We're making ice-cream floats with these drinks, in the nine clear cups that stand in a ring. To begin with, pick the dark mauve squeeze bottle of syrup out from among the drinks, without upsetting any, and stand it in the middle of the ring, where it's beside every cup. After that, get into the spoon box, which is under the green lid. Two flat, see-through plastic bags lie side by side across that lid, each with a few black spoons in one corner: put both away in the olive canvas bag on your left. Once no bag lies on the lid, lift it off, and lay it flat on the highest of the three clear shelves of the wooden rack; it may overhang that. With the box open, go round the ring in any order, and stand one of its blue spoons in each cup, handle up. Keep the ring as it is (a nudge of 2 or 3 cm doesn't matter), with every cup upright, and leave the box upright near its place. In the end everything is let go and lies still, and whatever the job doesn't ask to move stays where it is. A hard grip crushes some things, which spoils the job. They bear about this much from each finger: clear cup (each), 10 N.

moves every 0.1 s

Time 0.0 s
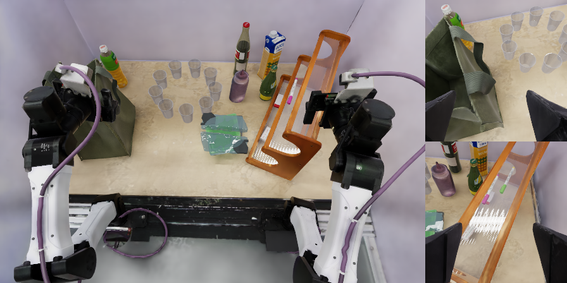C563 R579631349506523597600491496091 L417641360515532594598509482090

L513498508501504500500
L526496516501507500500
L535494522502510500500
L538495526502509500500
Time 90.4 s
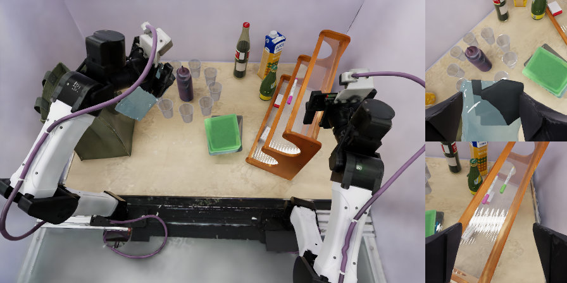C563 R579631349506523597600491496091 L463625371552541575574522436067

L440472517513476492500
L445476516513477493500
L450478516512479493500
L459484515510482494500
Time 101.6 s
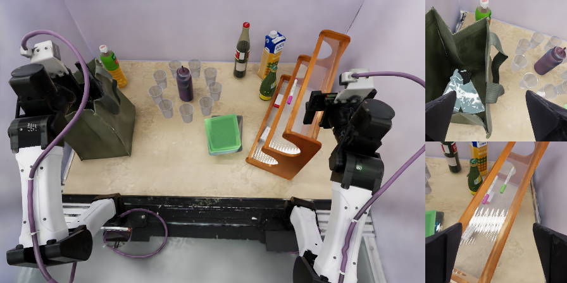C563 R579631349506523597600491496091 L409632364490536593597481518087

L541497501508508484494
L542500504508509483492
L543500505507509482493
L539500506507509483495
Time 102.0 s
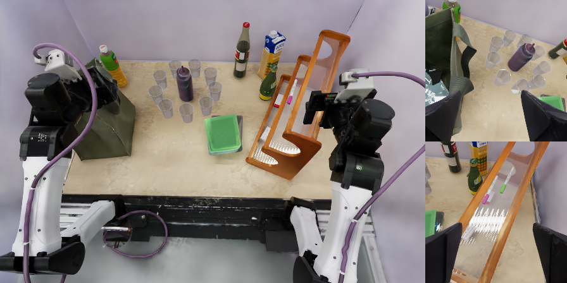C563 R579631349506523597600491496091 L422634363504531595594467506077

L541503507505509483493
L540506509505509482493
L540508509504509482494
L540512509502509482492
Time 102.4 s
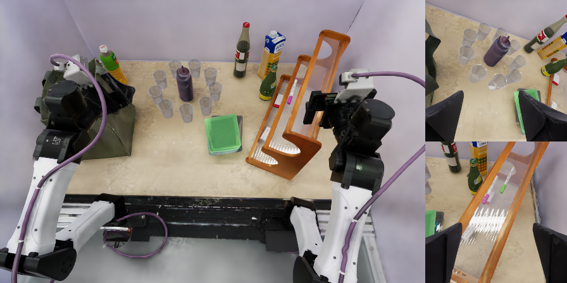C563 R579631349506523597600491496091 L434639364518527595589454496070

L539513510502508482493
L541514510502509482495
L540518509500509482493
L539519509499508482493
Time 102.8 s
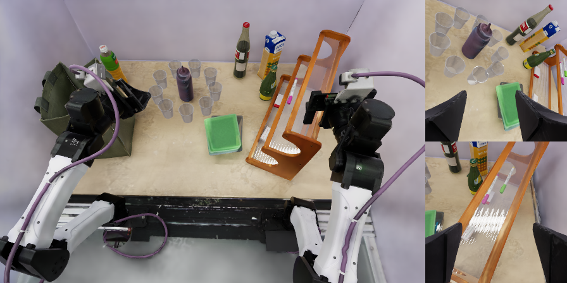C563 R579631349506523597600491496091 L445646366530525592581442489060

L538521510498508482494
L529515509499506486500
L527518507498505486493
L528518506498505486493
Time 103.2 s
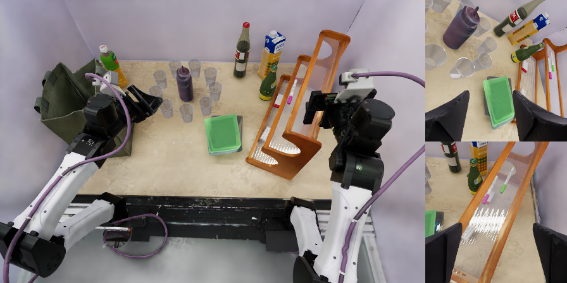C563 R579631349506523597600491496091 L454654367539524589572432487053

L532525505496507485495
L526521505496506488500
L524522504495505488493
L525522502496505487493
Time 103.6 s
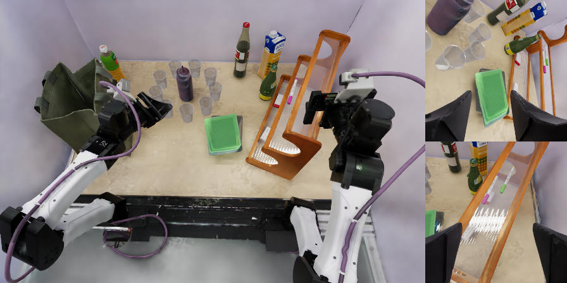C563 R579631349506523597600491496091 L461664367545525585565425488047

L529528500495506485494
L523525500495505488500
L521524499494504487494
L521521497495504486494
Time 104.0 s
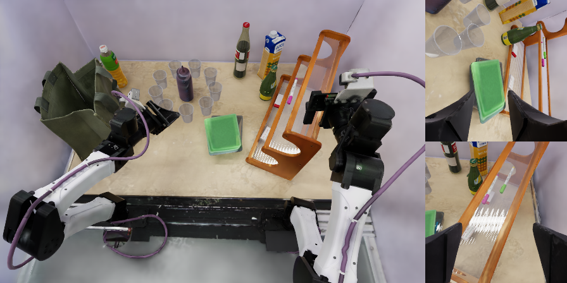C563 R579631349506523597600491496091 L467674366551527582557418491041

L524528495494505485500
L520525496494504488500
L519524495493504487500
L519520494494504485500
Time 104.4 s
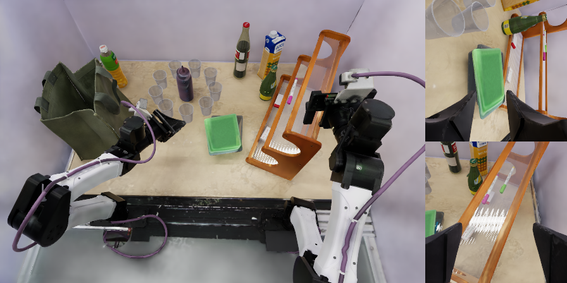C563 R579631349506523597600491496091 L472685364557528577549413496039

L520526491492505484500
L521533488489505483500
L520527488490504483500
L518517490492503483500
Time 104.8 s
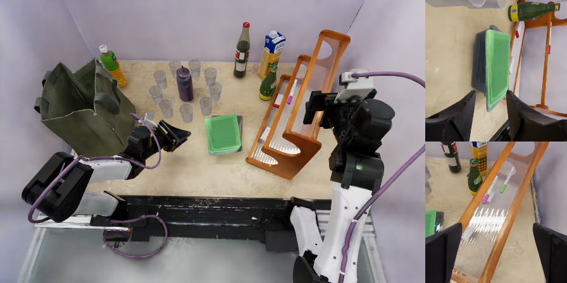C563 R579631349506523597600491496091 L476698359562532571539408508039

L515507494496503485500
L513502496497502486500
L512501497497502487500
L512502496497502489500
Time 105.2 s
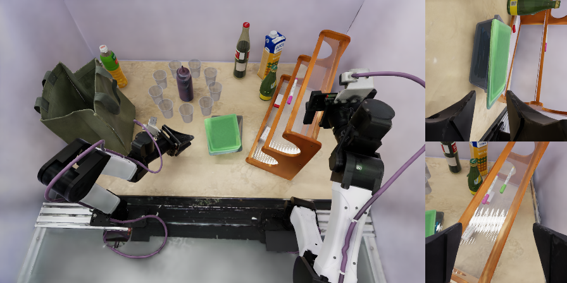C563 R579631349506523597600491496091 L479702358566529569529405512039

L510502496497502491500
L509502497497502492500
L508503497497501493500
L508505497496501493500
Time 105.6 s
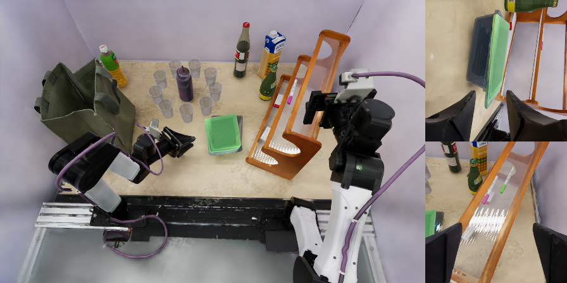C563 R579631349506523597600491496091 L480704357568527568523404515039

L508507496496502494500
L506504497497501495500
L504501498498501496500
L504499499499501497500
